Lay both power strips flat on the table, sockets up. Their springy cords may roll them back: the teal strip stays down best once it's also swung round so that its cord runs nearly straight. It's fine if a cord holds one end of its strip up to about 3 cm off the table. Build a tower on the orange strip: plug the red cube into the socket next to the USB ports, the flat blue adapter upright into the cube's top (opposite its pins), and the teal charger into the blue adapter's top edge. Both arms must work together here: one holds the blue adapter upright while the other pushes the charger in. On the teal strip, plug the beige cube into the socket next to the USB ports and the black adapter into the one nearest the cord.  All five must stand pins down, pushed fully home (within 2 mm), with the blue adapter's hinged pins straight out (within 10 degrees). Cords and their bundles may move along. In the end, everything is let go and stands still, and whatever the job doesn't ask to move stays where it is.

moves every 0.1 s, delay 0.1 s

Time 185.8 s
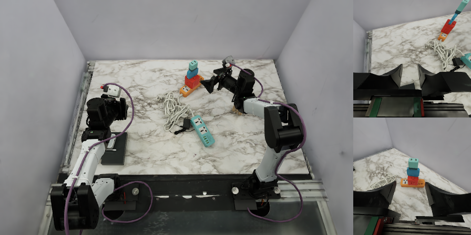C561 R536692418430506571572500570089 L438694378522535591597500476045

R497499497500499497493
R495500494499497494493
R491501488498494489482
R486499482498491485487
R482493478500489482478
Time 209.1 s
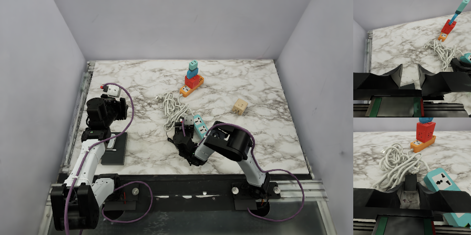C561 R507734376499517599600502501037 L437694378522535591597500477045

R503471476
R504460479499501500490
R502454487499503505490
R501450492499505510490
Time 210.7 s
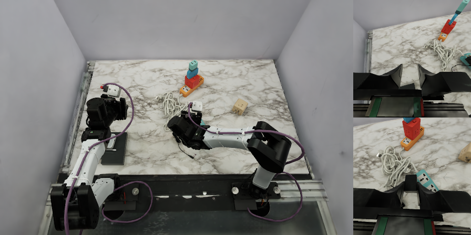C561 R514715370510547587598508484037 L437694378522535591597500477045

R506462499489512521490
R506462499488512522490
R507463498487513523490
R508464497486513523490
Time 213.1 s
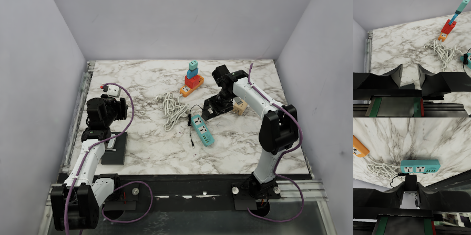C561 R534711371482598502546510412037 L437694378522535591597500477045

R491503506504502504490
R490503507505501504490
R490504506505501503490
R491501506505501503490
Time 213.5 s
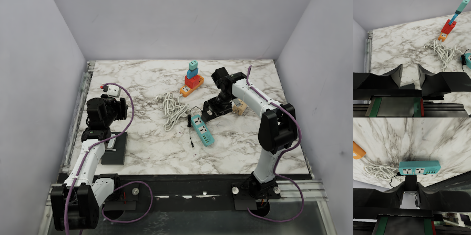C561 R533714371481598501546510412037 L437694378522535591597500477045

R491499505505501503490
R492496505505501503490
R492495504505501503490
R492495504505501503490
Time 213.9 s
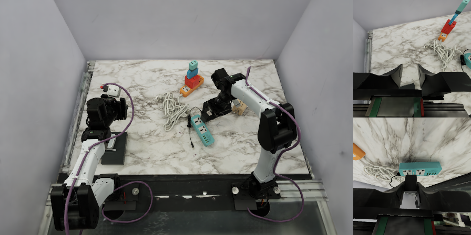C561 R533715371481598501546510412037 L437694378522535591597500477045

R492495504505501503490
R493494503504501502490
R494492503504500502490
R495491501504500502490
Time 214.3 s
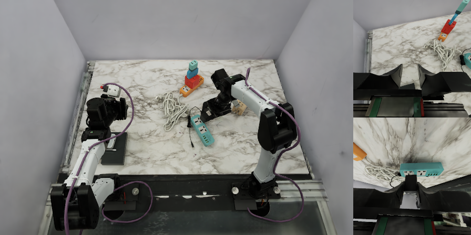C561 R532716373480598503544512411037 L437694378522535591597500477045

R497492501503499501490
R498493500
R499495499
R499498499
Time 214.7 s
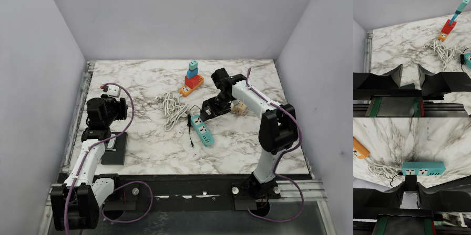C561 R532714373478598505544514411037 L437694378522535591597500477045

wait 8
R500498501
R498500502501503501490
R495502502501505501490
R496503501501504501490
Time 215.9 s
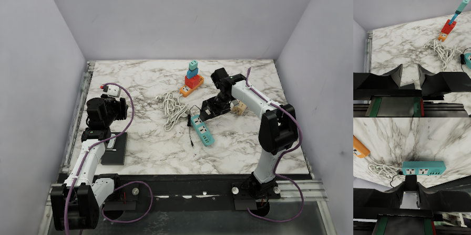C561 R531713373478597506544515411037 L437694378522535591597500477045

R494506500500506501490
R494509501500507501490
R496510501500507500490
R498510500500506500490
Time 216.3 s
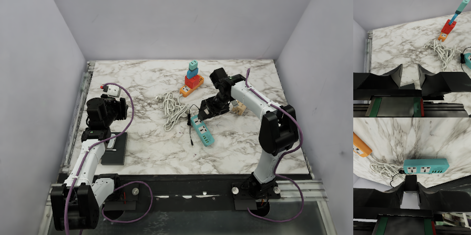C561 R529713373477597507540516410037 L437694378522535591597500477045

R500509501500505500490
R501509501500504500490
R500509501500504500490
R500510501500503500490
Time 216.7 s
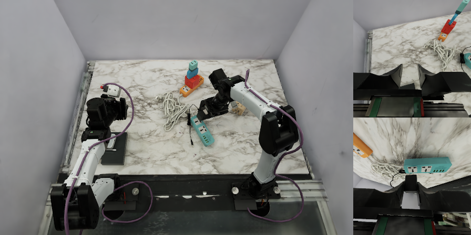C561 R528713373477597508537517409037 L437694378522535591597500477045

R500509500500503499490
R500506501
R500506500
R502506500
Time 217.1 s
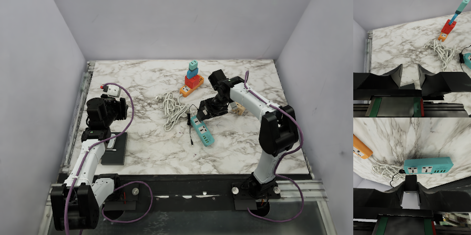C561 R528714373477597508536517408037 L437694378522535591597500477045

R502506500
R502505500
R501503500
hold
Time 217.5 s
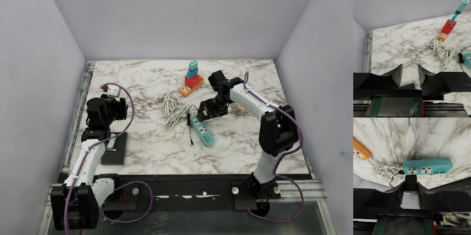C561 R528715373478597509535516408037 L437694378522535591597500477045

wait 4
R500500500
hold
R501500500
R501501501
hold
hold
R501503501
R501504501
R500507501
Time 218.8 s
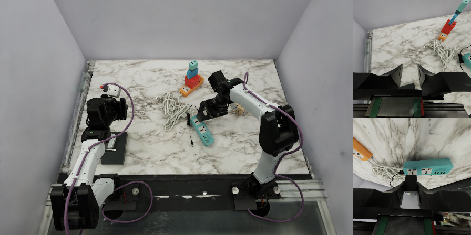C561 R528716373478597509535517408037 L437694378522535591597500477045

R499509501
R499511501
R499512502
R499512502
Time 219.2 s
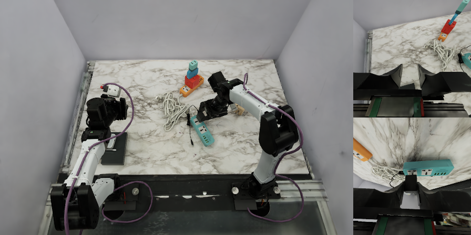C561 R528717373478597509535517408037 L437694378522535591597500477045

R499511502
R500510502
R500510501
R500510500
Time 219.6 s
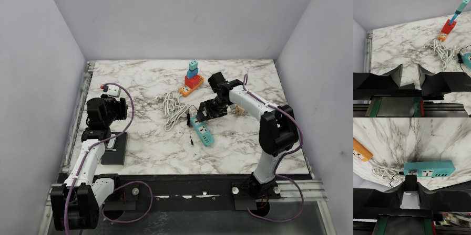C561 R528718374477597511535518408037 L437694378522535591597500477045

R500510499
R500509499
R500509499
R500508499
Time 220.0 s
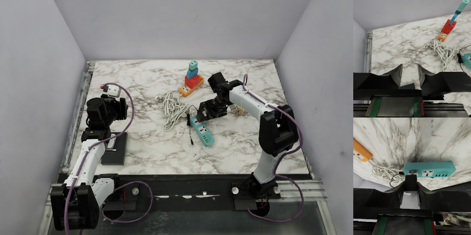C561 R528718374477597510535518408037 L437694378522535591597500477045

R500506499
R500503499
R500501499
R501501499
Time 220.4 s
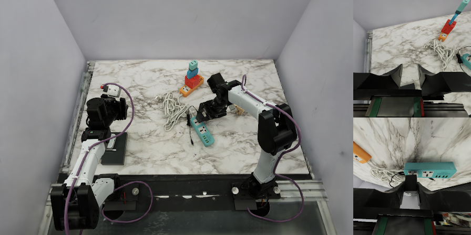C561 R528720374478597509535517408037 L437694378522535591597500477045

hold
hold
hold
hold
hold
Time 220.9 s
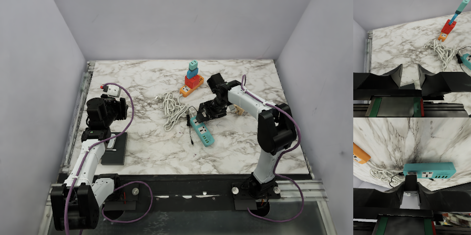C561 R528720374478597509535516408037 L437694378522535591597500477045

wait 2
R500496499
R500492498
R500489497
R500485497
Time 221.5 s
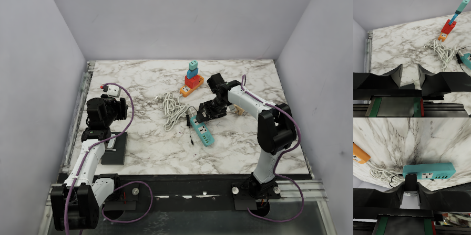C561 R528720374478597508536516408037 L437694378522535591597500477045

R499482498
R499478498
R499478499
R499480499
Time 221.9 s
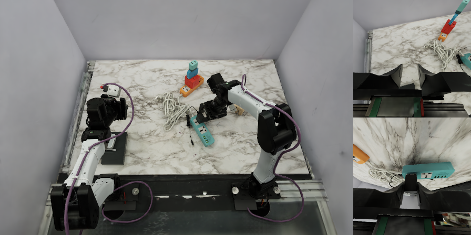C561 R528720373479597507536515408037 L437694378522535591597500477045

R498481500
R498482500
R498482500
R498482500
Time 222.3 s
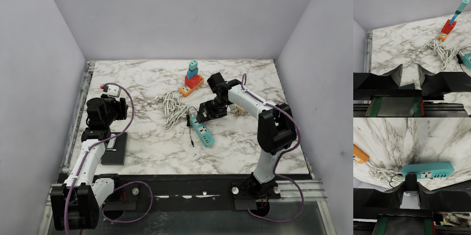C561 R528719373479597507536514408037 L437694378522535591597500477045

R498483500
R499487501
R499492503
R499498504
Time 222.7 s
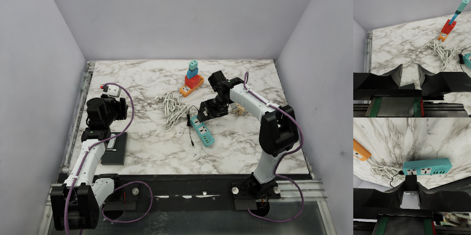C561 R529715372478597508536516408037 L437694378522535591597500477045

R498501503
R498502503
R498502503
R499502503
R499502503
R499502503
R499502503
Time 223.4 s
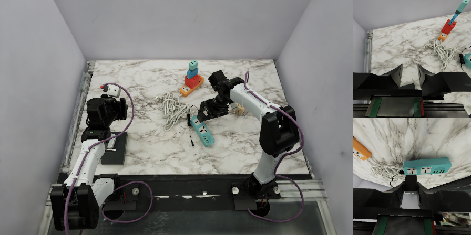C561 R529715372478597508536516408037 L437694378522535591597500477045

R499502502
R499502501
R500502501
R500502500
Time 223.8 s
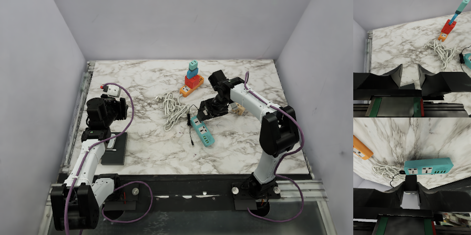C561 R528714373478597509535517408037 L437694378522535591597500477045

R500502500
R500502499
R500502500
R500502500
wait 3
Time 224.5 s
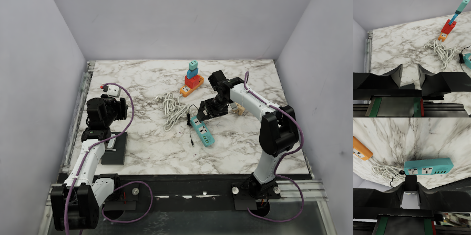C561 R528715373478597509535516408037 L437694378522535591597500477045

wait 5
R501501499499501501490
R502502498499502501490
R502503498
R501503498
R502503497
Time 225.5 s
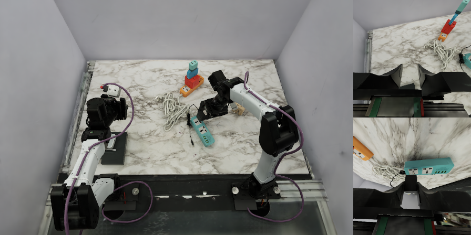C561 R528715373478597509534517408037 L437694378522535591597500477045

R502503497499501500490
R502504497
R503504497
R503504497
R503503497
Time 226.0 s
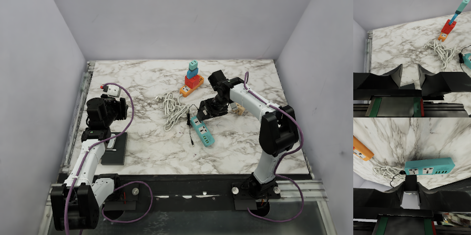C561 R528715373478597509534517407037 L437694378522535591597500477045

R502501497
R502499499
hold
R501498500
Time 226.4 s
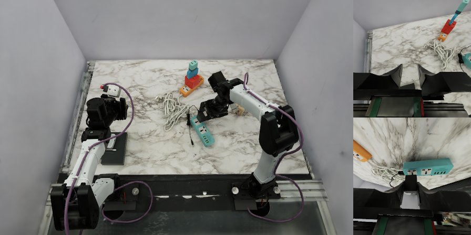C561 R529716373478597508534515407037 L437694378522535591597500477045

R501498500
R501498500
R500498500
R500497500
R499497500
R499497500
R499497500
R500498500
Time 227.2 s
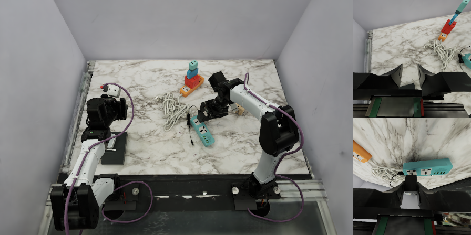C561 R529716373478597508533516407037 L437694378522535591597500477045

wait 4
R500501501
R500502501500501500490
R500503502
R500503503
R500503502
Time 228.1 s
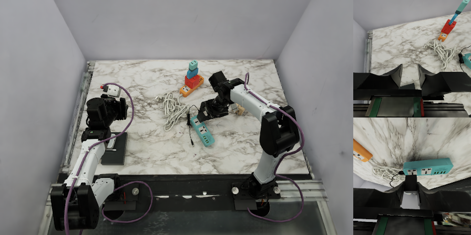C561 R529716373478597509533516407037 L437694378522535591597500477045

R500503502
R500506502
R500508502
R499510502
R499512502
R499513502
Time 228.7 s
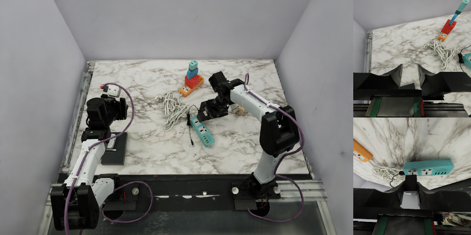C561 R529716373477597510533517407037 L437694378522535591597500477045

R499514502
R499513501
R499512501
R499510501
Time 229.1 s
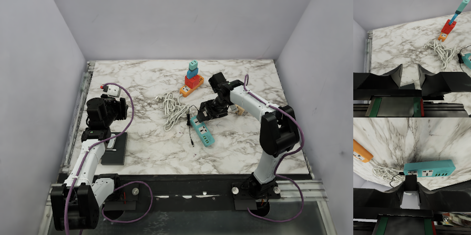C561 R529718373477597510533518407037 L437694378522535591597500477045

R499510500
R499510500
R500510500
R500510500
R500509499
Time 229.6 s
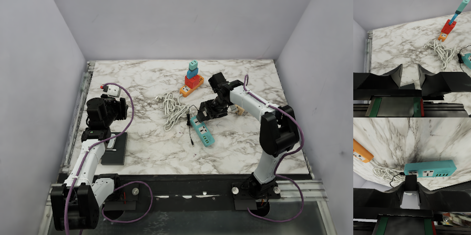C561 R528718374477597511532518407037 L437694378522535591597500477045

R500507499
R500504498
R501502498
R501501498
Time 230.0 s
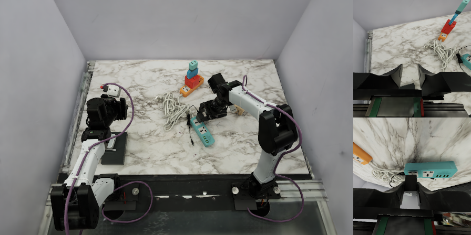C561 R528720374477597510532517407037 L437694378522535591597500477045

R501501498
R501501498
R501501498
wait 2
R501497498
R501493497
R502490497
R502486497
R502482498
R501478499
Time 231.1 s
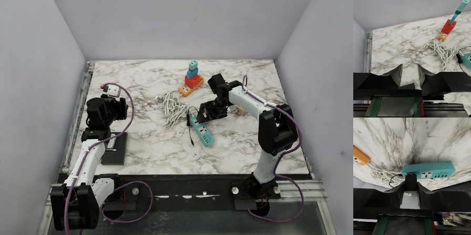C561 R529720373478597508532515407037 L437694378522535591597500477045

R501478499
R501478500
R500480501
R500480501
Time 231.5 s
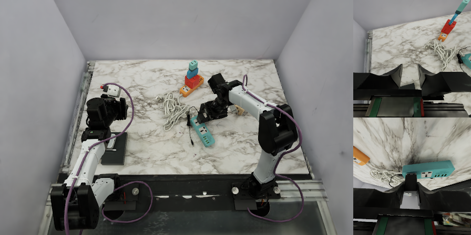C561 R529720372478597507532514406037 L437694378522535591597500477045

R500480501503499501490
R500480501503499501490
R500482502503499501490
R499485502503500502490
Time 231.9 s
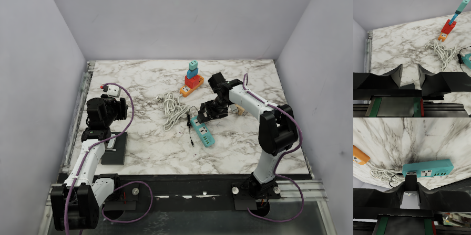C561 R529717372479597506532513406037 L437694378522535591597500477045

R499491504503500502490
R498497504
R498501504
R499501504
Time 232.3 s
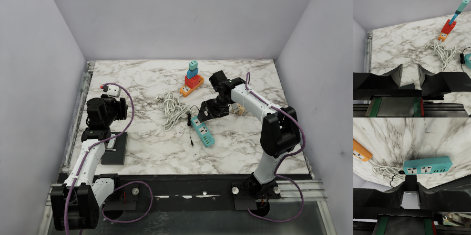C561 R529714372478597508532515407037 L437694378522535591597500477045

R499501503
R499501503
R499501503
R499501503
R499501503
R499501503
R499502502
R500502501
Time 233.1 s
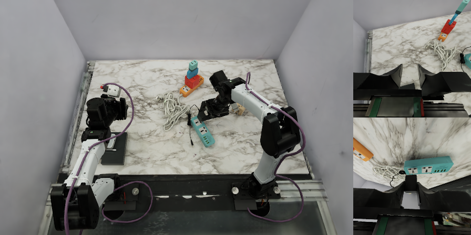C561 R529714372477597509532516407037 L437694378522535591597500477045

R500502500
R500502500
R500502499
R500502499
R502504498500500498490
R503505498500500496490
R503505498500500496490
R503506498500500496490
R502505497500500497490
R502505497500500497490
R502505497500500497490
R502506496500499496490
R502505496500499497490
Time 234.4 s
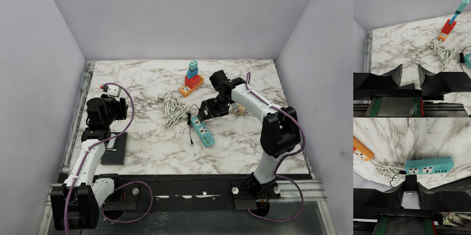C561 R529714373478597510532517407037 L437694378522535591597500477045

R501505496
R501504496
R500504496
R500502497
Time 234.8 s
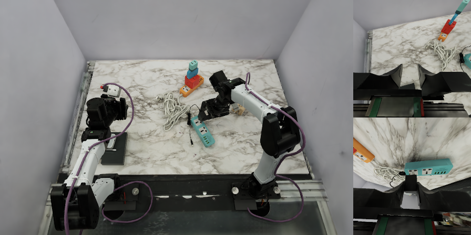C561 R530715373480597510533516407037 L437694378522535591597500477045

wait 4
R500500500
R499501500
hold
R499502500
R499503500
R499506501
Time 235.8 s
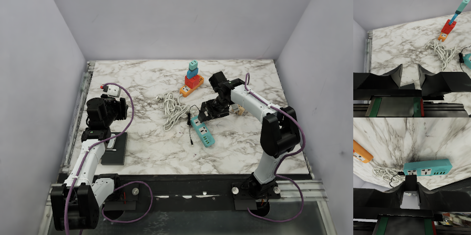C561 R530716372480598510533516407037 L437694378522535591597500477045

R499508501
R498509502
R498511502
R498510503
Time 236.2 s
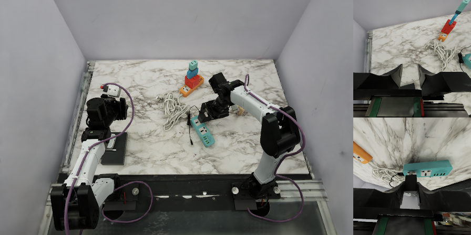C561 R530717372480597510533516407037 L437694378522535591597500477045

R498510502
R498508502
R499506501
R499505501
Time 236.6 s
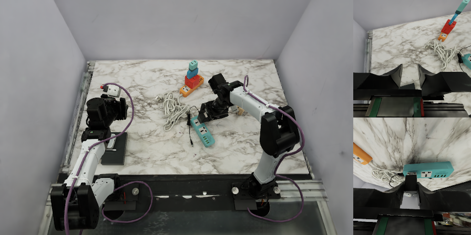C561 R530719373480597510533517407037 L437694378522535591597500477045

R499505500
R499505500
R499504500
R500503500
hold
